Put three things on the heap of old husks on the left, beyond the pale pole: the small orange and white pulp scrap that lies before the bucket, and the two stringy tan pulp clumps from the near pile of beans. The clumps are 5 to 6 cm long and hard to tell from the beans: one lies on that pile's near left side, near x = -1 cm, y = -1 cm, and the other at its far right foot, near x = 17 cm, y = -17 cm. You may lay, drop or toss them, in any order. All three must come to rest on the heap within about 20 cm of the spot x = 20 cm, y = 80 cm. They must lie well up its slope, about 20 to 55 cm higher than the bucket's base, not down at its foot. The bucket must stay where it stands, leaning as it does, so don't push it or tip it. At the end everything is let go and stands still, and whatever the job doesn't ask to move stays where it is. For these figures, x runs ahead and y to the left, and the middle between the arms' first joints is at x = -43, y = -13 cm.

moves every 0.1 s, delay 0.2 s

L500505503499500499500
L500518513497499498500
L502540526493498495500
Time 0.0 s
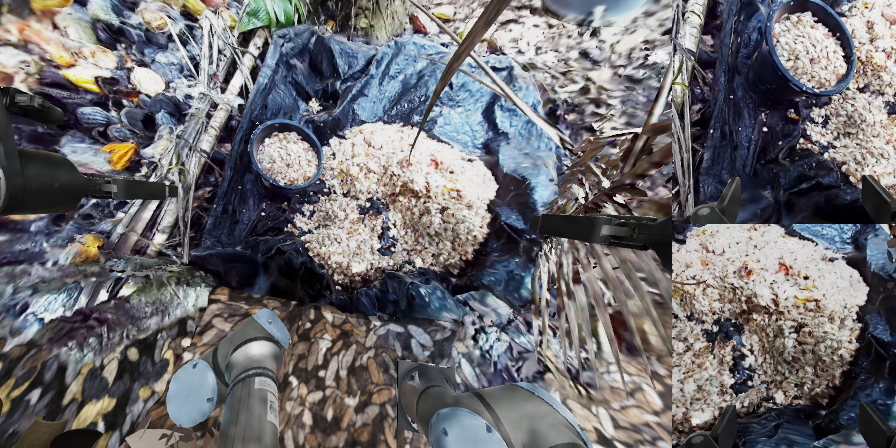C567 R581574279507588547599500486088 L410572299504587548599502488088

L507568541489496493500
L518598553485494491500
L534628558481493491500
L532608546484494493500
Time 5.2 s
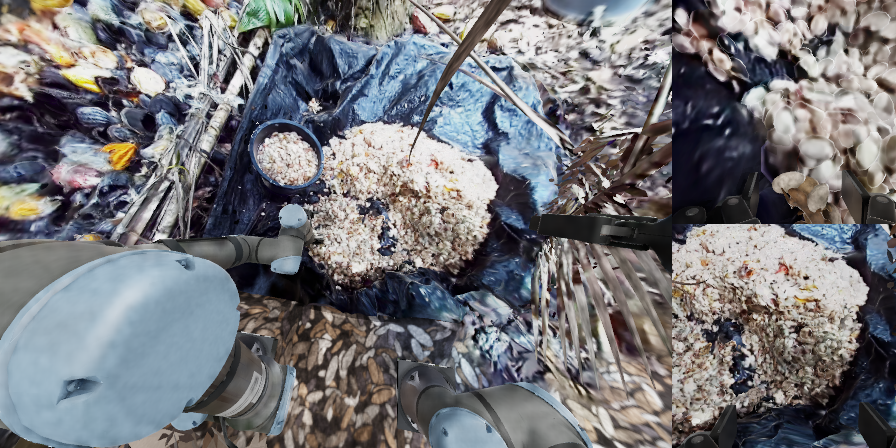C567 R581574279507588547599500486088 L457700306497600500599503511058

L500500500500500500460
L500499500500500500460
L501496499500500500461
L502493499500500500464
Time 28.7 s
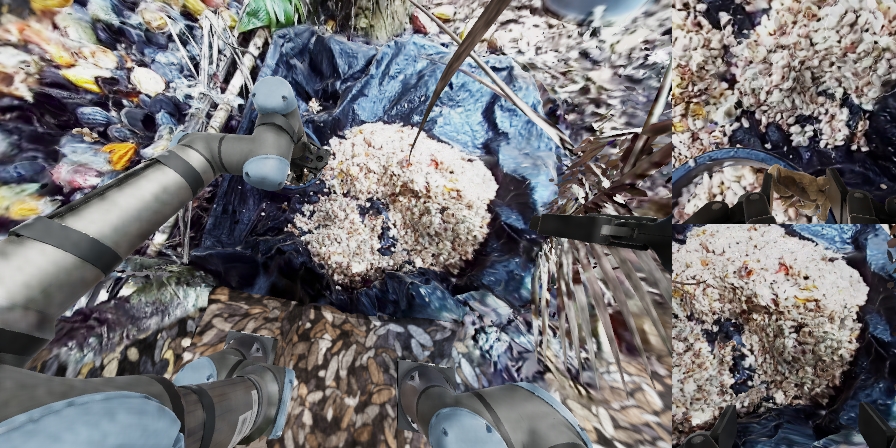C567 R581574279507588547599500486088 L463631348497599516448512416043

L444437456504513506490
L450444456503512506490
L460456463503510505490
L474472474502507504490
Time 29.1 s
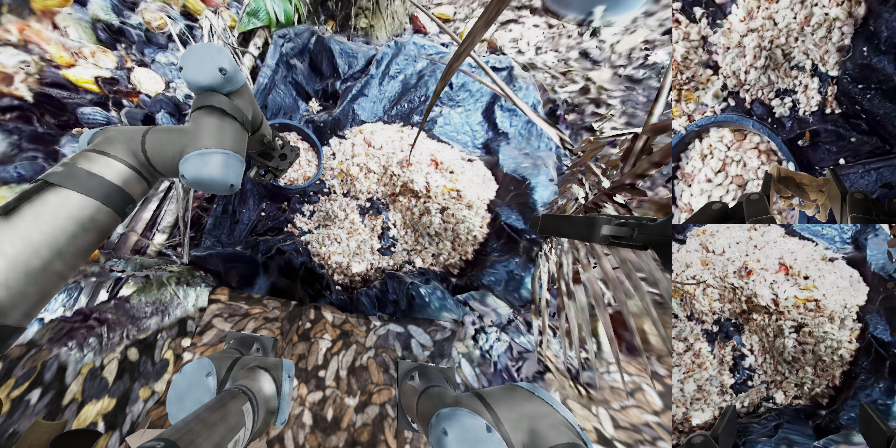C567 R581574279507588547599500486088 L447613338494598520437512423043

L485484484501504502490
L492493491
L496497495
L498500497
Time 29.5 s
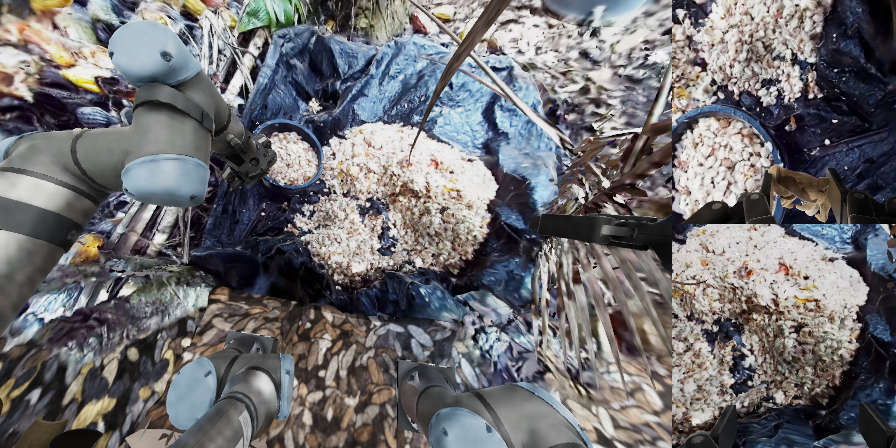C567 R581574279507588547599500486088 L440605331492597523432511428043

L500501498
hold
hold
hold
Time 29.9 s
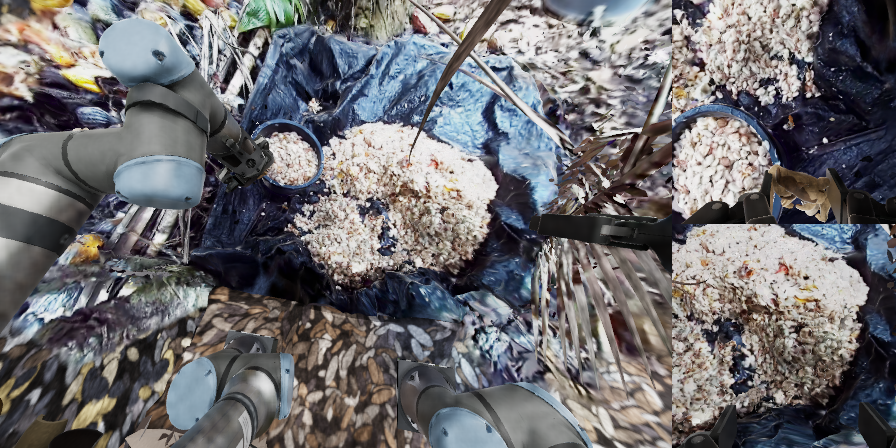C567 R581574279507588547599500486088 L439604330492597523432511428043

hold
L493498509
L471492533502501501490
L435484567505501503490
L388477602508501505490
L398480590507500505490
L420485567505500504490
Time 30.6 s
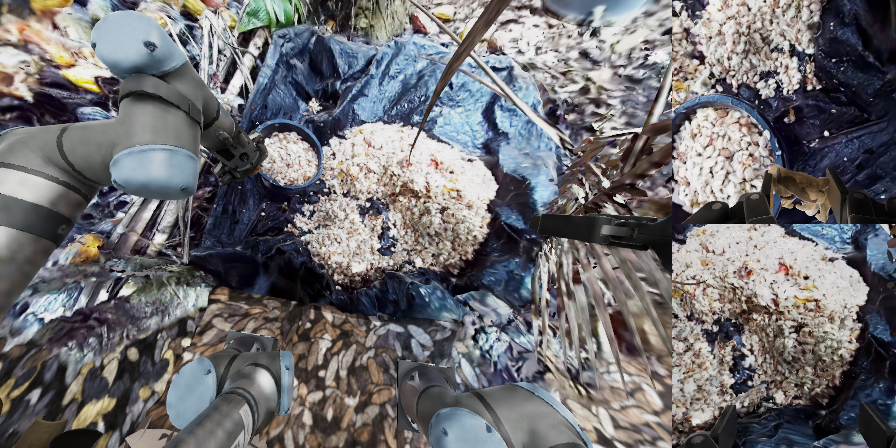C567 R581574279507588547599500486088 L433603336491597524431511428043

L385485577506500506490
L409489558505500505490
L350486577507500508490
L377490560505500507490
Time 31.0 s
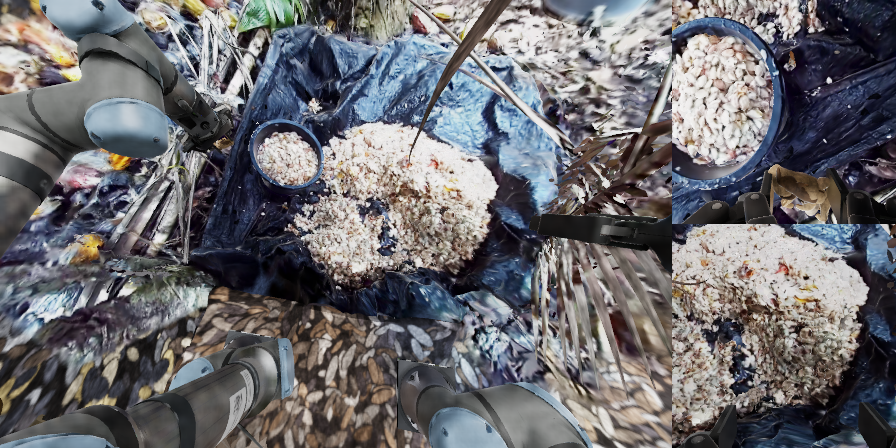C567 R581574279507588547599500486088 L409598356488595529430512429043

L403493544504500505490
L357494548505500508490
L386496535504500507490
L326497538505500511490
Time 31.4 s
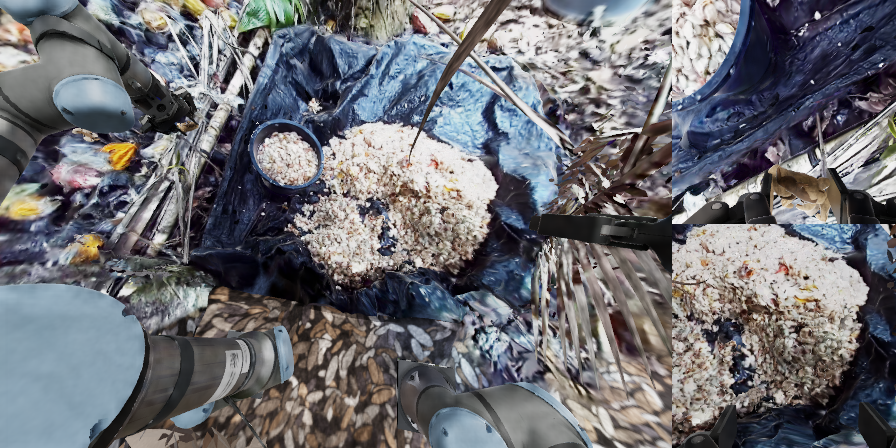C567 R581574279507588547599500486088 L380596370483593533430512430043

L359498527503500509490
L391499518502499507490
L358502510502499510490
L390502505502499508490
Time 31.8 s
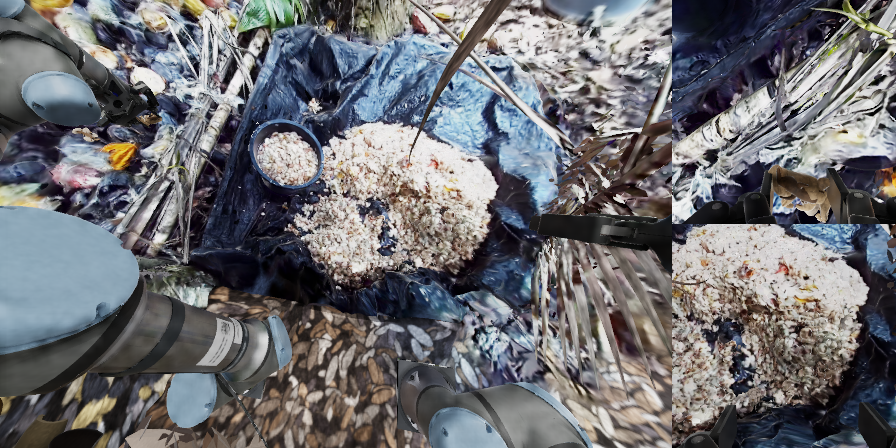C567 R581574279507588547599500486088 L347595379476590536429509430043

L353504498502499510490
L385504496501499508490
L375506489501499509490
L394506487500499508490
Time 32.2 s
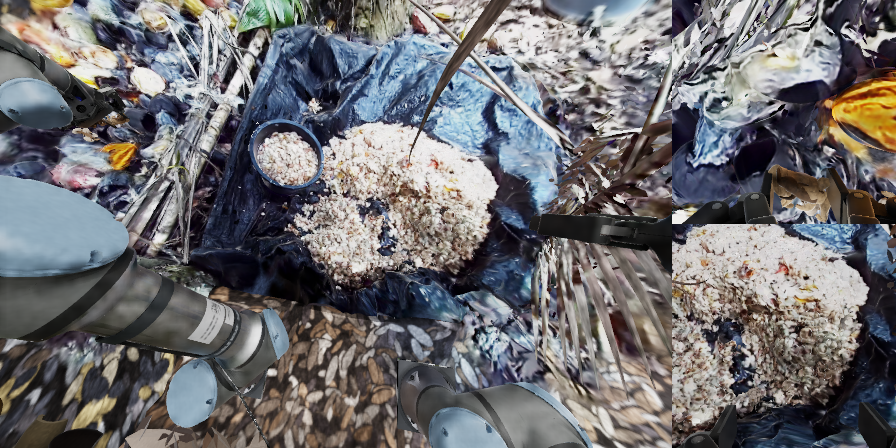C567 R581574279507588547599500486088 L317595380470588537429505430043

L421505489500500506490
L448503492500500504490
L471502496
L485501498
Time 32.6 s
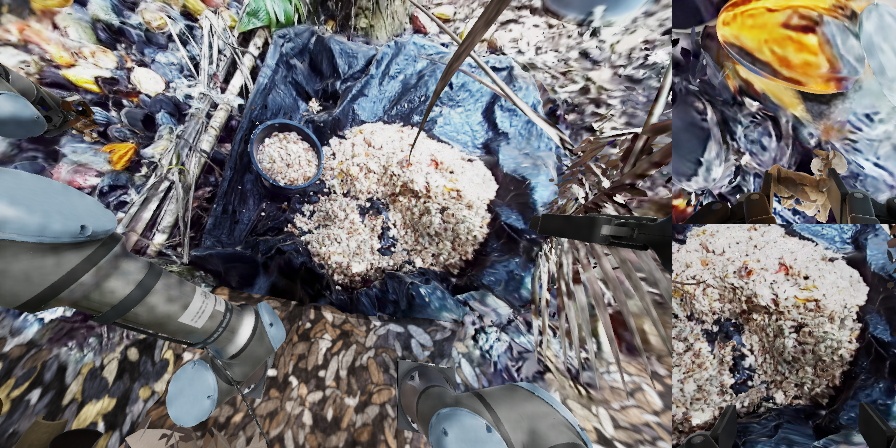C567 R581574279507588547599500486088 L292596377464586537429501429043

L492501499
L495500500
L497500500
hold
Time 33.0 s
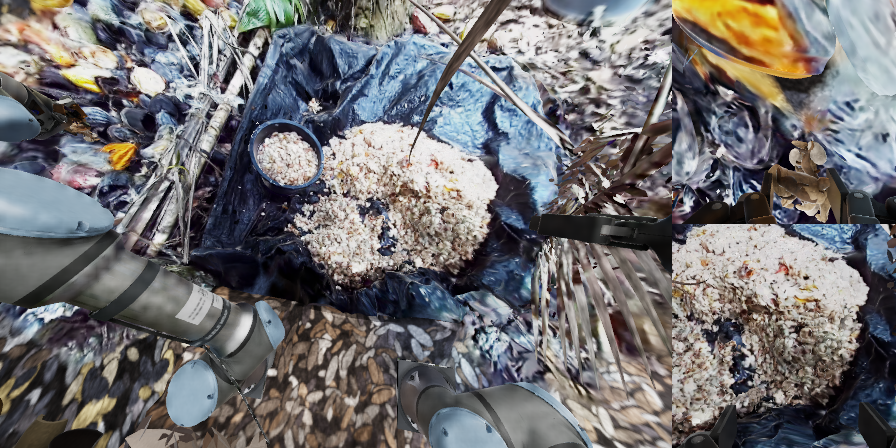C567 R581574279507588547599500486088 L287597376463585537429500430043

hold
hold
hold
hold
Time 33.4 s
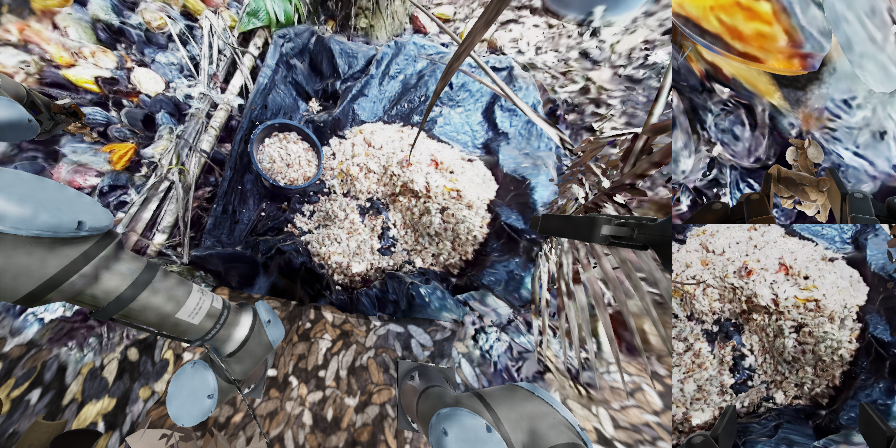C567 R581574279507588547599500486088 L286597376463585537429500430043

L501496500500500500516
L501492500500500500516
L501492500500500500516
L501493500500500500516
L501495500500500500516
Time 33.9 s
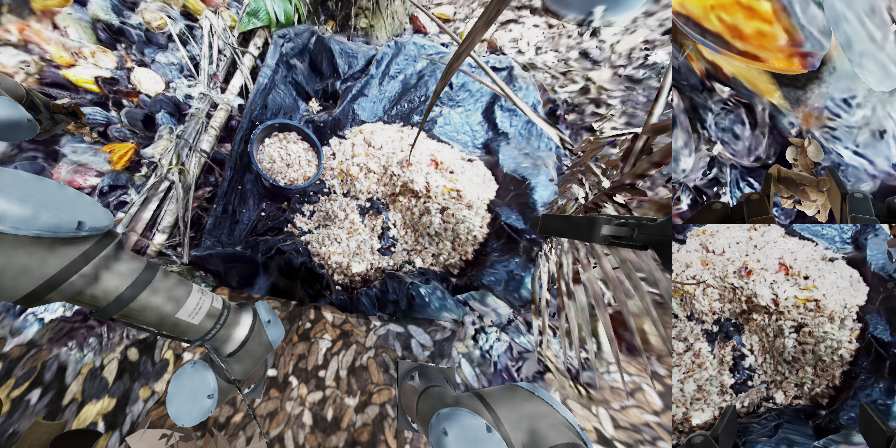C567 R581574279507588547599500486088 L286596376463585537429500430043

L501497500
L501498500
hold
hold
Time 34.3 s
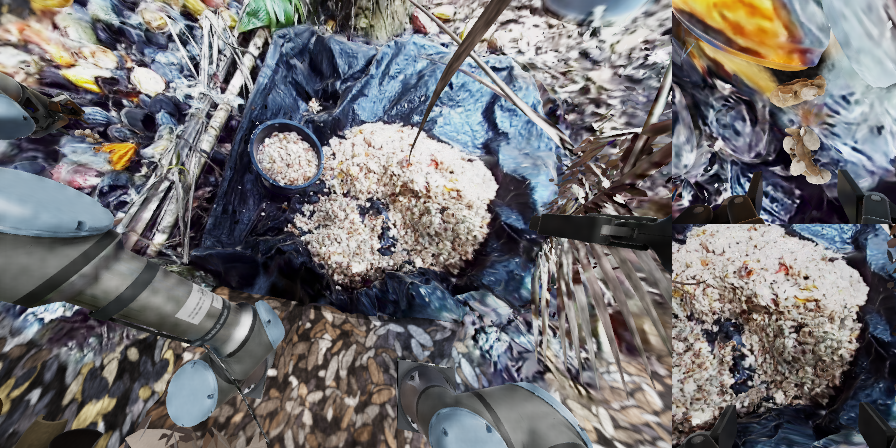C567 R581574279507588547599500486088 L286595376463585537429500429059

hold
L503499499
L511498494500499500500
L523496487500498499500
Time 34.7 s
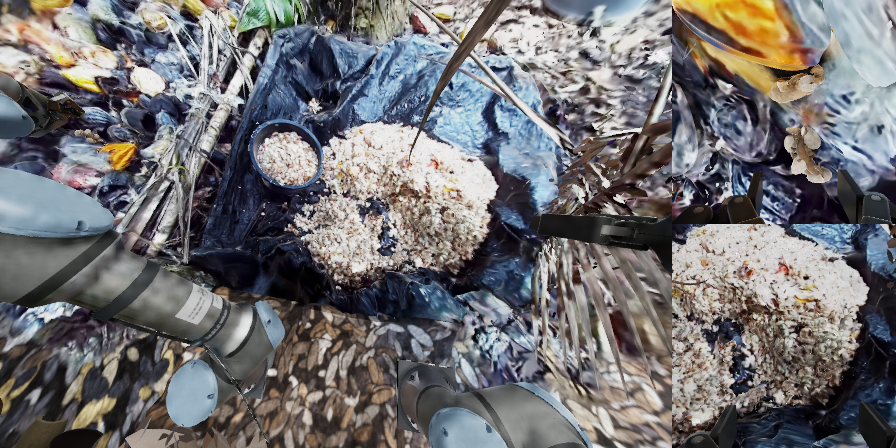C567 R581574279507588547599500486088 L287595376463585537429500430059

L537495478500497499500
L553494468501496498500
L567495458501495498500
L581497447501494497500
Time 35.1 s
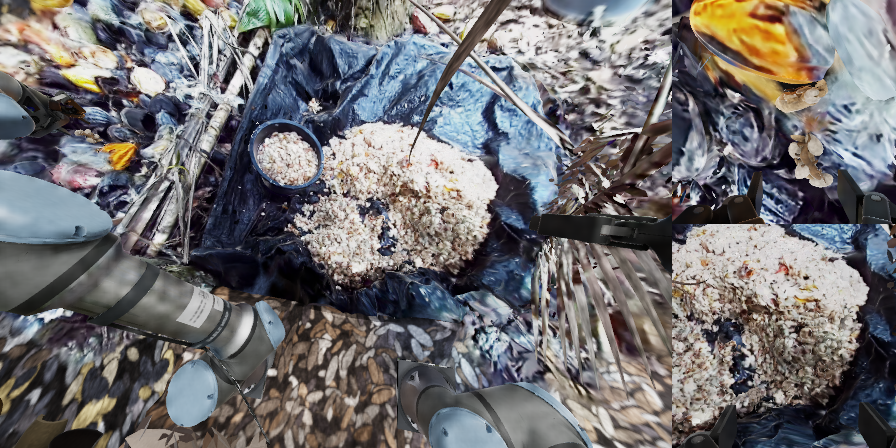C567 R581574279507588547599500486088 L291594374463585537430500429059

L592502437501494497500
L600508427501493497500
L605516419501493497500
L581515436501495498500
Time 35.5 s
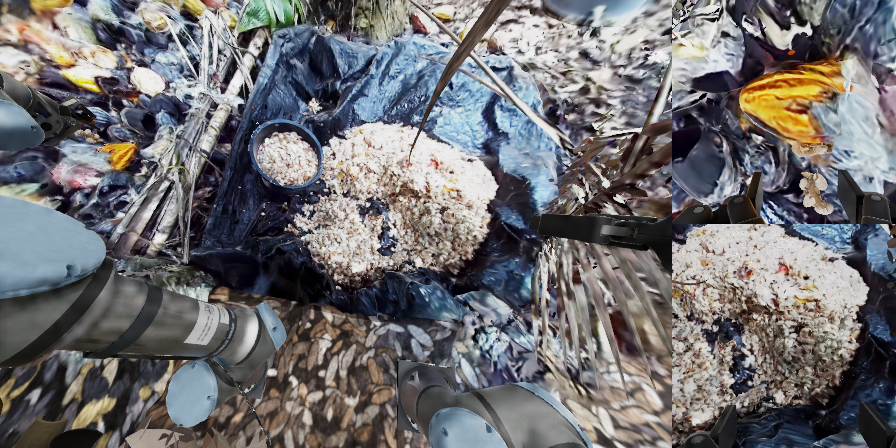C567 R581574279507588547599500486088 L310592362463586536433503426059

L582522431501494498500
L583528427501494498500
L588536420501494498500
L589543415501494497500
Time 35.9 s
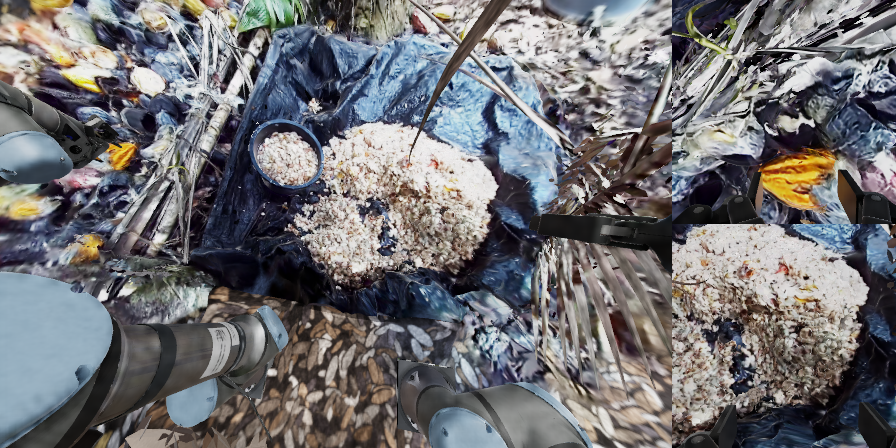C567 R581574279507588547599500486088 L332595346463586535437505422059

L568536434501495498500
L563538436501495498500
L557539440500495498500
L553539443500496499500
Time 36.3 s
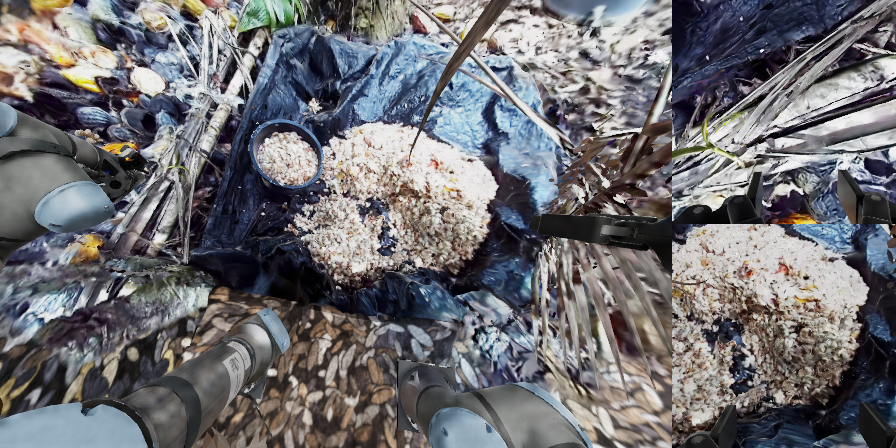C567 R581574279507588547599500486088 L353603327463586534441506419059

L546537449500496499500
L535530461
L523521474
L513513485
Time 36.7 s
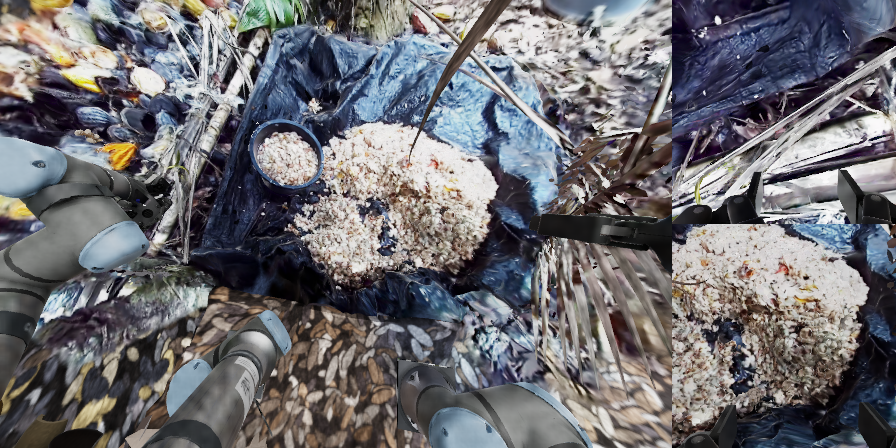C567 R581574279507588547599500486088 L365612314462587533444507417059

L506507492
L503504496
L501502498
hold
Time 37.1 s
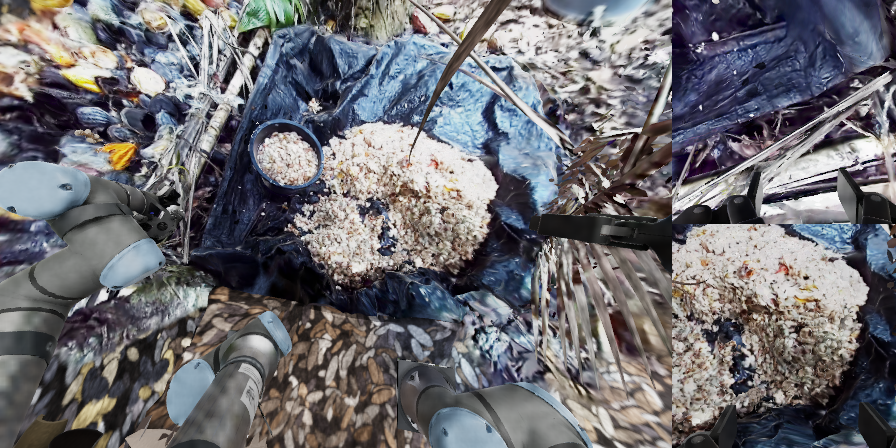C567 R581574279507588547599500486088 L370615309462587533445508417059

hold
L499499502
L499499502
L499499502
L499499501
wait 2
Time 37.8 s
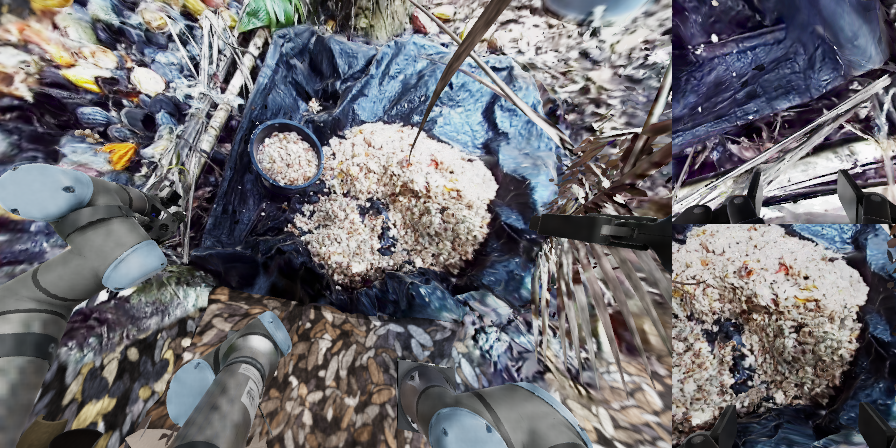C567 R581574279507588547599500486088 L370616309462587532445507417059

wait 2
L502504504500502500500
L506515517499506500500
L515531535497513501500
L529552555495522502500
L545575571494530504500
L564596580493536505500
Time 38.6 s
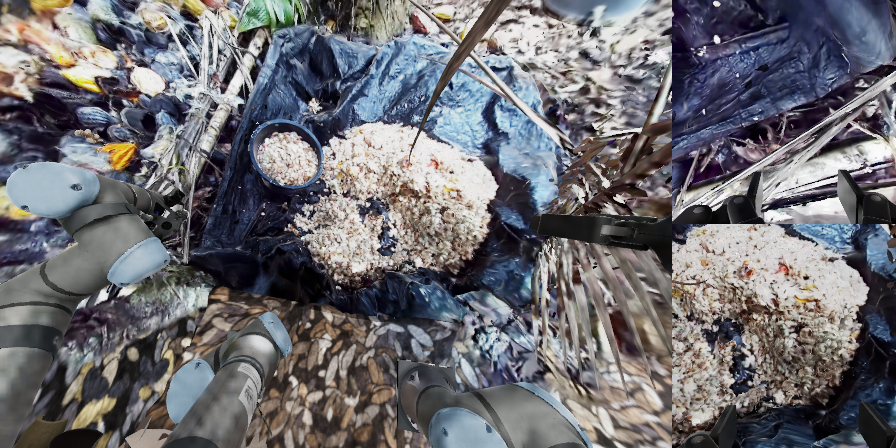C567 R581574279507588547599500486088 L371619313463587533442507419059

L555580563494530504500
L570593560494533505500
L583604553493535505500
L569585539495528504500
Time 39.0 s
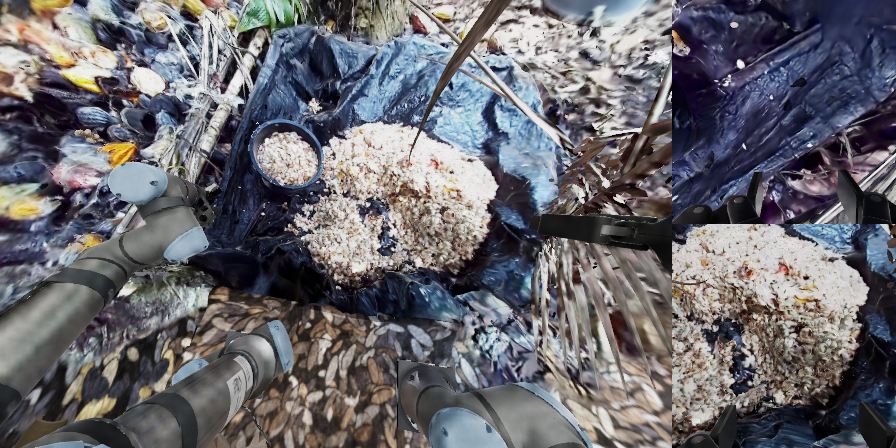C567 R581574279507588547599500486088 L382637330470588537423500437059

L581595533495531505500
L587598523495531505500
L570578515496525504500
L572579508496525504500
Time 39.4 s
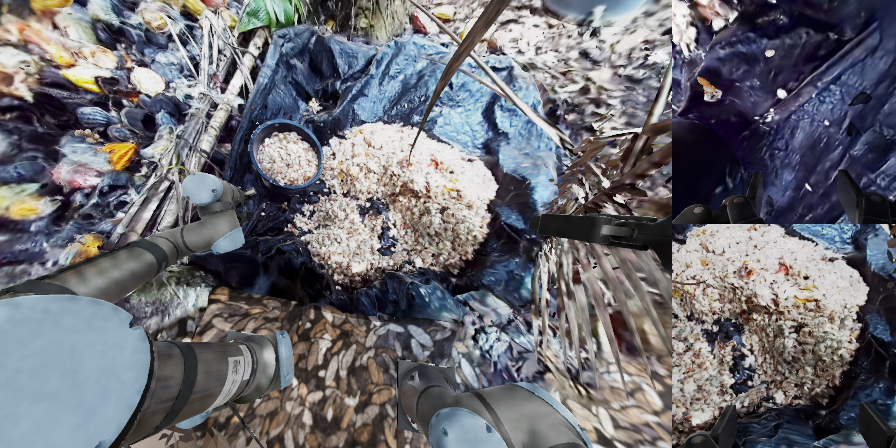C567 R581574279507588547599500486088 L400659342476588540409495459059

L565571501496522504500
L554559498497518503500
L539542497498513502500
L524526497499508501500
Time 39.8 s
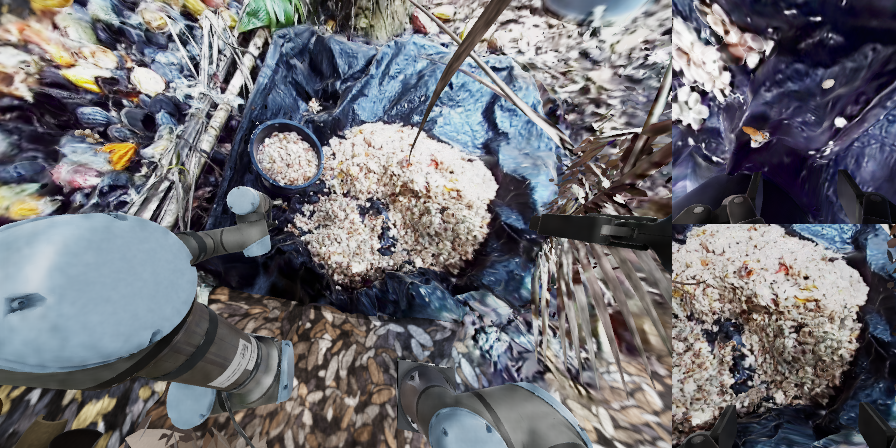C567 R581574279507588547599500486088 L417678345482589542403490479059

L513514497499504501500
L507507498
L504503498
L502502499
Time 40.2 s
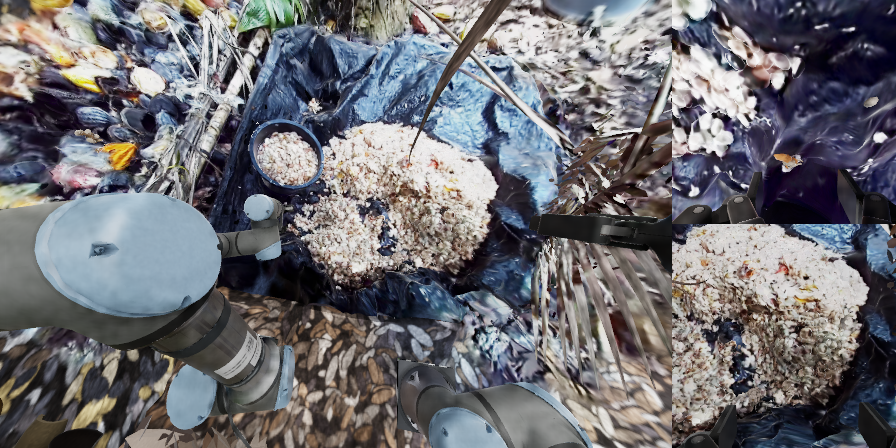C567 R581574279507588547599500486088 L424686345484589542401489487059

hold
hold
hold
hold
